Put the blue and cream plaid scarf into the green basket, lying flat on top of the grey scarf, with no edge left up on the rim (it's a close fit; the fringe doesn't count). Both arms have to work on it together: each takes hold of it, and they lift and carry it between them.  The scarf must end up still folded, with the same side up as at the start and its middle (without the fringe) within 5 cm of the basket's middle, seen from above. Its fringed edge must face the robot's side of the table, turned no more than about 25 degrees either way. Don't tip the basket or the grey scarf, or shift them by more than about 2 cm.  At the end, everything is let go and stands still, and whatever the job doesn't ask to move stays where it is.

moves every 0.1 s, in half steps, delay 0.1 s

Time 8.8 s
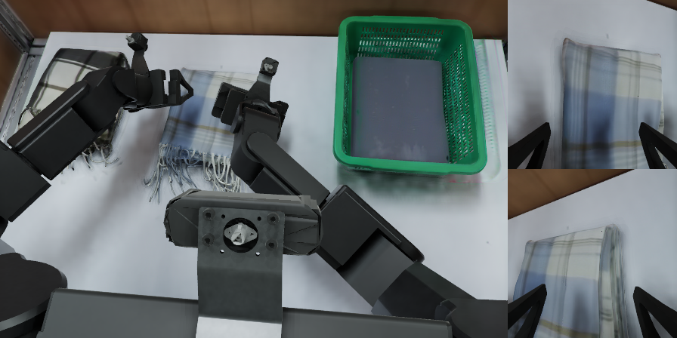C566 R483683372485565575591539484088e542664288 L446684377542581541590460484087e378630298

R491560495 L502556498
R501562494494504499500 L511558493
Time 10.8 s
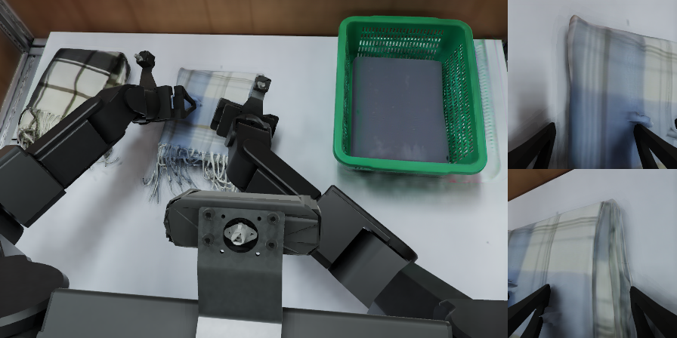C566 R480696373487565575591538483079e540664288 L446697377542581542591461486076e382635298

R490500499 L527502496
R490500499 L527500496
R490500499 L527500494
R490500499 L527500494
R490500499 L525502495
R490500499 L525502495
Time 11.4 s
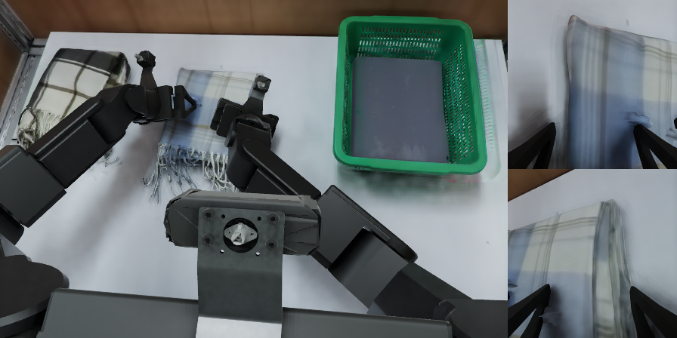C566 R480696373487565575591538482079e540664288 L446697377542581542591460486076e382635298

R490500499 L521500495
R490500497 L510500497
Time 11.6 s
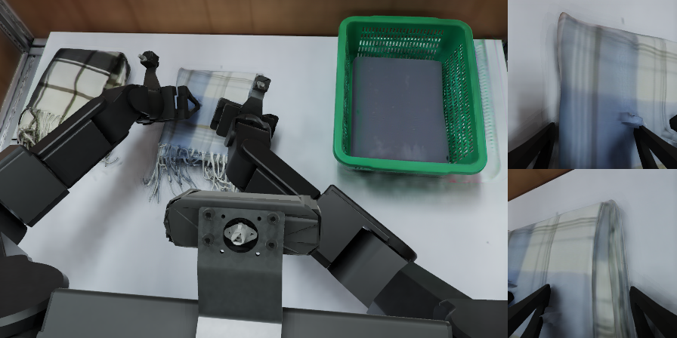C566 R480697373487565575591538482079e540663288 L448697377542581541590460485076e383636298

R490500497 L508500497
R490500497 L508500497
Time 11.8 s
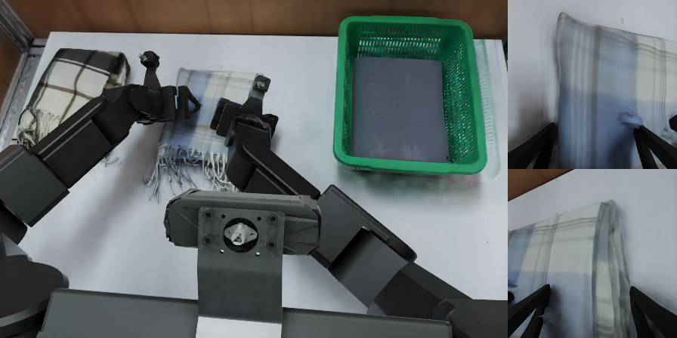C566 R480697373487565575591538482079e540663288 L448697377542581541590460485076e383636298

R490500497 L508500497
R490500497 L508500497
R490500497 L508500497
R490500497 L508500497
R490500497 L508500497
R490500497 L508500497
R490500497 L508500497
R490500497 L508500497
R496484497500498502491 L516484498500502500491
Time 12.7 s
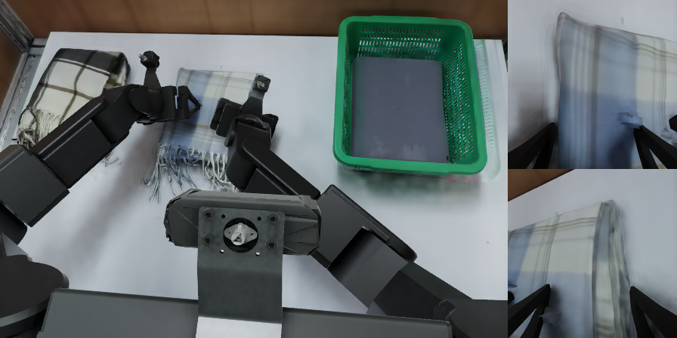C566 R480697373487565575591538482079e540663288 L448697377542581541590460485076e383636298

R502468500500498502491 L525468497500500500491
R514444502500498500491 L536442499502502498492
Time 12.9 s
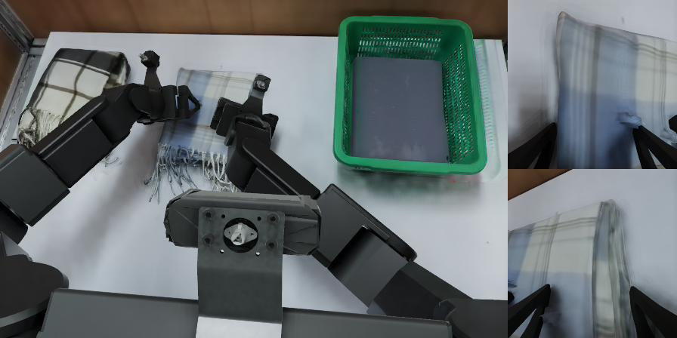C566 R480696373487566574591538481078e540663289 L448696377541582541591461487074e383636299

R522422503504496501490 L549424499505506497493
R532402515512496502491 L561404509507506495493
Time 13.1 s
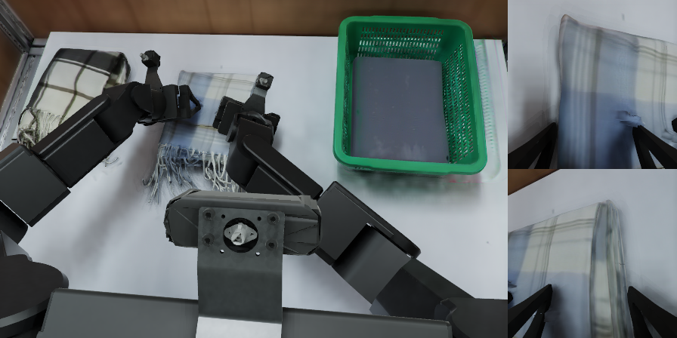C566 R483692371488570571591536480073e543662291 L450693375539583539592462490073e383635300

R538396518512496504492 L569396512509506495490
R544398514510496503495e567462542 L581400510509508495504
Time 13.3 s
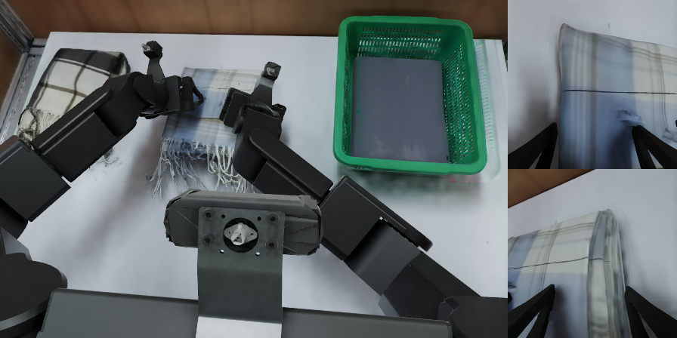C566 R486687372488569571591537480070e546660293 L452687376539583539592462491073e384634301

R549402513510494501500e571460540 L586402508509508495500
R555402514512492502500 L592406507507506493500
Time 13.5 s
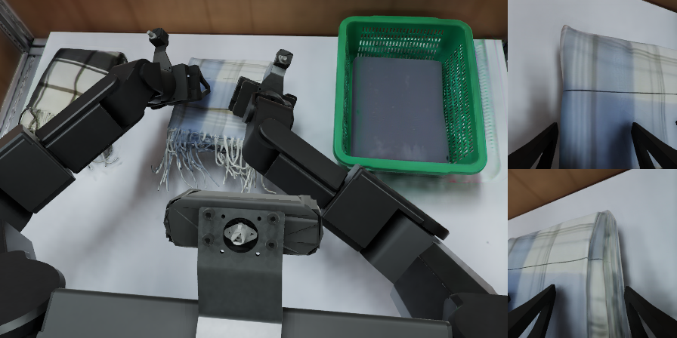C566 R491680373488569571591537480069e552657297 L458680377538583540592462491072e386633305

R555404512512494504507 L596406506507506493500
R551414507510494503500 L591416503507508495500
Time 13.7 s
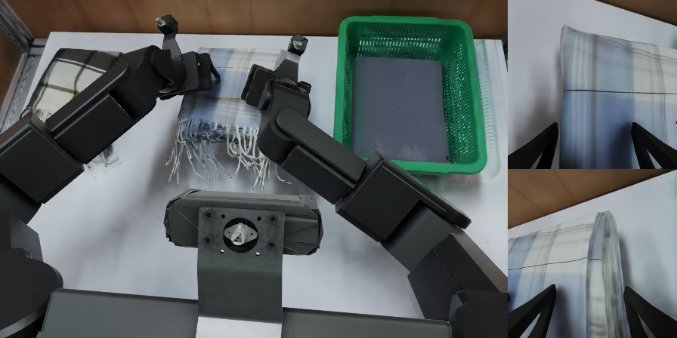C566 R498673375488568572591537481068e559653299 L464674378538583541592462492071e390632309

R547414509510494503500 L582418504509508495500
R534430505508494503500 L564432501507508495500
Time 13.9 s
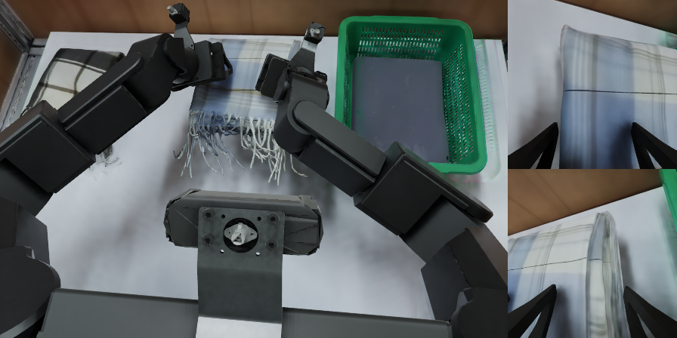C566 R506666376488568573591536482067e567649301 L472667379538583541592462492071e395631314

R526440502507494505500 L555444500507508495500
R508458499507494505500 L535462497505506495500
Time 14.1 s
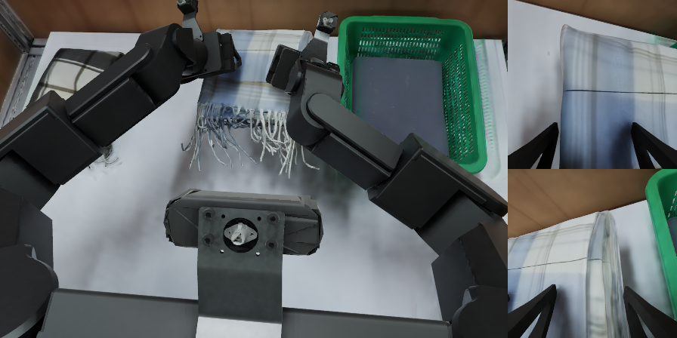C566 R509663376488567573592536482067e570647302 L474664380538582541592461491071e397630316

R496468499505496505500 L527470498505506495500
R488472498505496505500 L518474499505506497500
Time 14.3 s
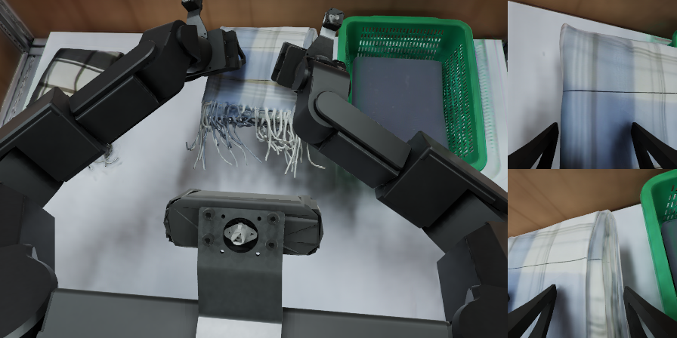C566 R510662376487567573592536483067e572646302 L476663379539582541592461491071e398629317

R488472500505496505500 L518474499505506497500
R488472500507496505500 L518474499505506497500
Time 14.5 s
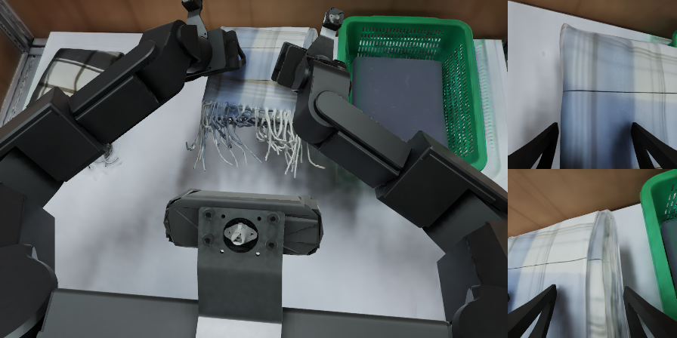C566 R510662376487567573592536483067e572646302 L476663379539582541592461491071e398629317

R488472500507496505500 L518474499505506495500
R488472498505496505500 L518474501505506495500
R488474498505496505500 L516474500505506497500
R488472500505496505500 L516476500505504497500
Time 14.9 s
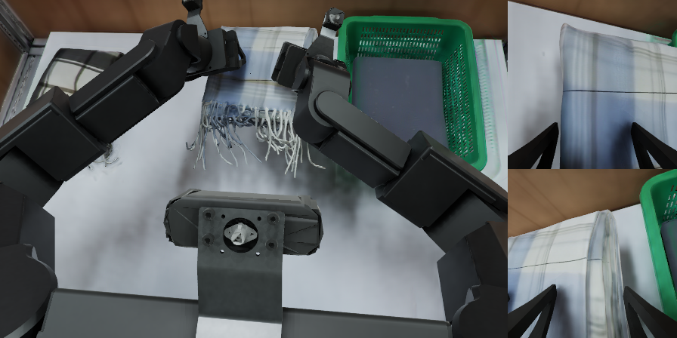C566 R510662376487567573592536483067e572646302 L476663379539582541592461491071e398629317

R488472500505496505500 L516476500505504497500
R488472500507496505500 L518476499505506495500
R488472500507496505500 L518476501505506495500
R486476498505496505500 L516476500507504497500
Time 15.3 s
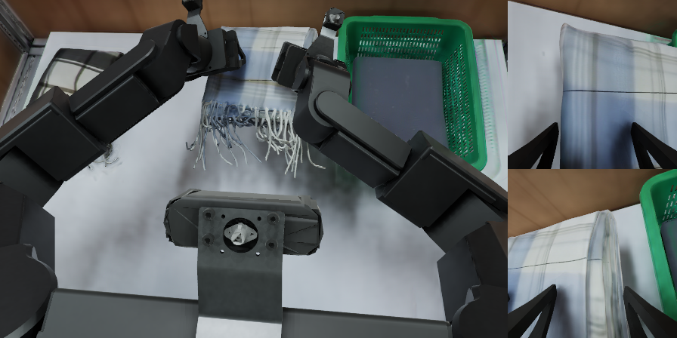C566 R511662376487567573592536483067e572646302 L476663379539582541592461491071e398629317

R486476498505496505500 L516476500505504497500
R486476498505496505500 L516476498505506497500
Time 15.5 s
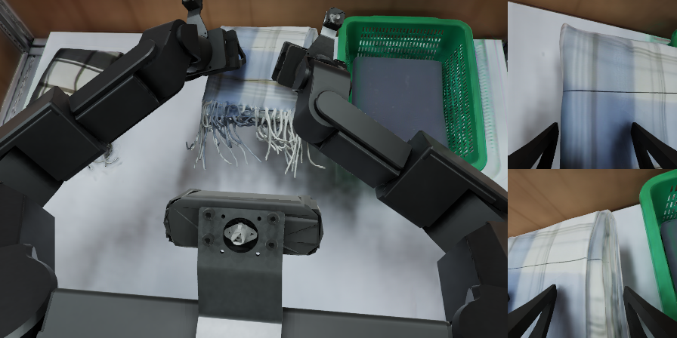C566 R511662376487567573592536483067e572646302 L476663379539582541592461491071e398629317

R486476498505496505500 L516478498505506497500
R486476498505496505500 L516478498505506497500
R486478498505496505500 L516478498505506497500
R486478498505496505500 L516478498505504497500
R486478498505494505500 L516478498505504497500
R486478498505494505500 L518478499505506497500
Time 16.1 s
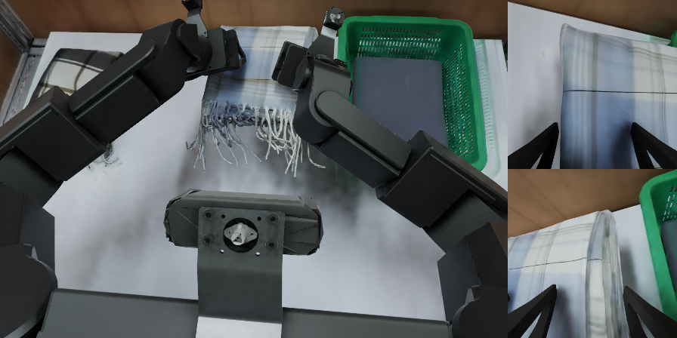C566 R511661376487567573592536483067e572646302 L476662380539582541592461491071e398629317

R486480498503496505500 L518480499505506497500
R486480496503496505500 L516480498505506497500
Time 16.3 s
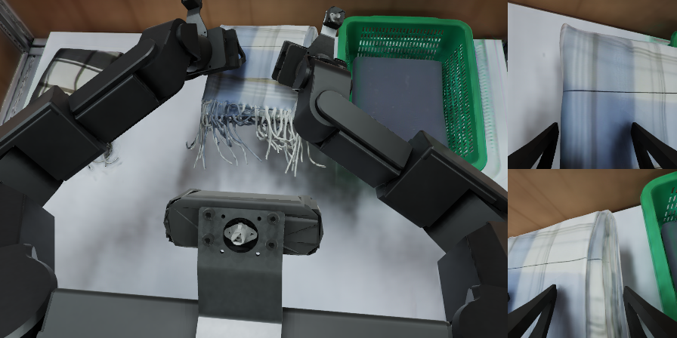C566 R510661376487567573592536483067e572646302 L476662380539582542592461491071e398629317

R486480498504496503500 L519480497505506497500
R486478498504496503500 L516480498505506497500
